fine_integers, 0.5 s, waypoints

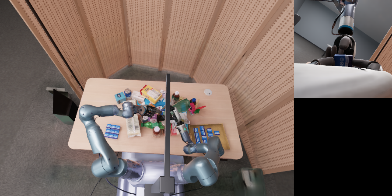R 389 -43 309, -17 94 31, 84 -3 55, 31, tips -26 95 110, -45 125 133, -46 75 91, -54 66 71, -70 68 55. L 390 -25 310, 3 -100 -9, 55 9 -83, 52, tips -3 88 125, 12 134 140, 18 75 88, 38 80 89, 57 85 83. Camera -96 35 1308, 51 3 -86, 7 -100 1
38909,-4350,30922,-5515,-13537,-16977,3098,-2573,9472,11045,-4520,12491,13295,-4576,7469,9095,-5430,6643,7147,-6986,6759,5537,38987,-2486,31000,5557,19783,-17981,5161,-337,8775,12457,1170,13355,14027,1831,7542,8780,3779,7961,8882,5655,8476,8334

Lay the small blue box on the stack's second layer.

38950,-4043,31029,-5486,-13513,-16975,1132,-2578,9466,11056,-4521,12492,13296,-4575,7469,9094,-5428,6643,7143,-6986,6759,5537,39086,-2691,30892,5536,19788,-17956,5384,-345,8828,12402,1177,13271,14021,1831,7542,8779,3779,7960,8881,5656,8477,8336
